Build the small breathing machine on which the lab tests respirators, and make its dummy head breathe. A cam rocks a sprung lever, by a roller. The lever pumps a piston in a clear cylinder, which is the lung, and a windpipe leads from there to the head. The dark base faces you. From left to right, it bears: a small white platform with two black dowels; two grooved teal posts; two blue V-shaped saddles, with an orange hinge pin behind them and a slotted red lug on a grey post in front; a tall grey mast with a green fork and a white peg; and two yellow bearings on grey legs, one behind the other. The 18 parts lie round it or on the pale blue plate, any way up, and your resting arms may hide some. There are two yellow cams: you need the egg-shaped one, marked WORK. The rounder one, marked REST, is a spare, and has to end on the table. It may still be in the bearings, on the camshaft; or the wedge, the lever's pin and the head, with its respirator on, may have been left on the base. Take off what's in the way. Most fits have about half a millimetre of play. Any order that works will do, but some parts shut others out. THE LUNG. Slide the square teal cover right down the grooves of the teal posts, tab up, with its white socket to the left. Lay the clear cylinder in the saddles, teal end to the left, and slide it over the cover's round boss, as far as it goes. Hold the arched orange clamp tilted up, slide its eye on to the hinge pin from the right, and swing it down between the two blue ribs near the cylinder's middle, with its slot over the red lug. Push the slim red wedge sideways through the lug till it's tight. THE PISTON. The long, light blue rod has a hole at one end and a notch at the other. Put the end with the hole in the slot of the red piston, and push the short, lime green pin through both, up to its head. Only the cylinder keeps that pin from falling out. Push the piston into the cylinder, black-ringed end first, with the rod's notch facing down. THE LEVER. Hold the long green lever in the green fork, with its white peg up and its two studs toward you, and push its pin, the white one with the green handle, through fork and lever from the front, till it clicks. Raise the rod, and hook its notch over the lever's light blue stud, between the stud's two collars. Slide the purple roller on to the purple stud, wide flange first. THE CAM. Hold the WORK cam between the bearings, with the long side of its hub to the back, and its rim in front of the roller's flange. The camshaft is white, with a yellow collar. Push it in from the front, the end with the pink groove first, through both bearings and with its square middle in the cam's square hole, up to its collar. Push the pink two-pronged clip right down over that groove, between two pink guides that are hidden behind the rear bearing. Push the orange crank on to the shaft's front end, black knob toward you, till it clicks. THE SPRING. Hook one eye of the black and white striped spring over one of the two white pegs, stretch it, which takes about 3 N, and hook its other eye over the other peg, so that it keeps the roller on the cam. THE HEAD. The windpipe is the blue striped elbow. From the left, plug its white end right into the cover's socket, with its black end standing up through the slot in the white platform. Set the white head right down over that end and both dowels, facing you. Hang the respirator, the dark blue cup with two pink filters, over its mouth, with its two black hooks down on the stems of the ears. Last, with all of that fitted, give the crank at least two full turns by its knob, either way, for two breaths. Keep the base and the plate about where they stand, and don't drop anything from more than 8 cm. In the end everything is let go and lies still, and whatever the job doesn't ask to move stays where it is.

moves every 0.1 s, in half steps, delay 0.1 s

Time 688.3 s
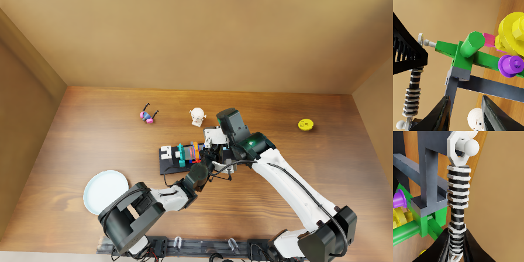C561 R531663348503570572480430569014 L524677337551505586524595481031

R497508500499500511490
R494510499498498514490
R492510499499498511490
R492508499497498510490
R492510499498500507490
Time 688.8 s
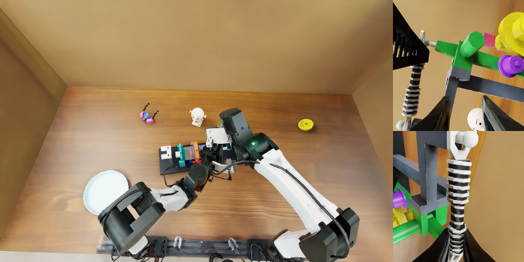C561 R532664348501570572482429569014 L524677337551505586524595481031

R492508499499500508490
R492508499499500508490
R493510498498500507490
R494508499
R497506500
R500504500
